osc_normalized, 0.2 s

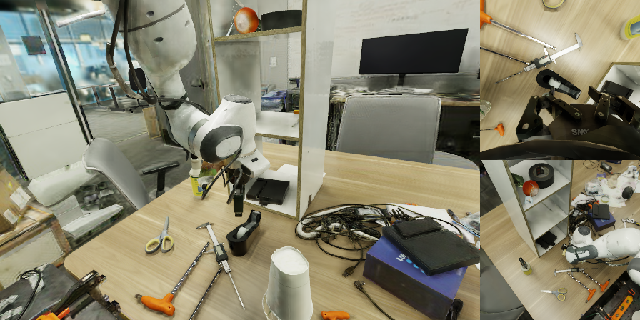R 606 40 129, 8 14 -99, 84 52 14, 79. Camera 118 -332 563, 74 54 -41, 56 -83 -7

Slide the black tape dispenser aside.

[-0.020, -0.013, -0.004, -0.039, 0.007, 0.231, -0.99]
